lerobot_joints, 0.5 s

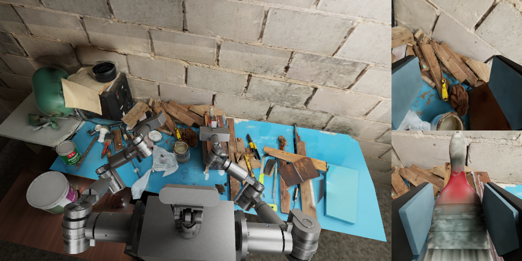R joints 148 -110 31 63 -9 -76 -117, 610 -82 324, 85 7 -52, 5 -100 -5, 41. L joints -131 -86 146 -108 10 88 -83, 604 228 394, 87 -10 -48, 15 -88 45, 60. Camera -150 -22 1362, 57 2 -82, 6 -100 2
{"right_j1.pos": 147.9, "right_j2.pos": -109.7, "right_j3.pos": 31.0, "right_j4.pos": 62.7, "right_j5.pos": -8.9, "right_j6.pos": -76.1, "right_j7.pos": -117.1, "right_grip.pos": 50, "left_j1.pos": -131.3, "left_j2.pos": -85.5, "left_j3.pos": 146.4, "left_j4.pos": -107.8, "left_j5.pos": 10.5, "left_j6.pos": 87.8, "left_j7.pos": -82.5, "left_grip.pos": 73}

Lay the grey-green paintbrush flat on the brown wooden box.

{"right_j1.pos": 150.6, "right_j2.pos": -107.6, "right_j3.pos": 33.7, "right_j4.pos": 59.2, "right_j5.pos": 0.2, "right_j6.pos": -78.4, "right_j7.pos": -110.3, "right_grip.pos": 0, "left_j1.pos": -130.8, "left_j2.pos": -86.9, "left_j3.pos": 145.2, "left_j4.pos": -107.7, "left_j5.pos": 11.2, "left_j6.pos": 88.3, "left_j7.pos": -81.2, "left_grip.pos": 73}
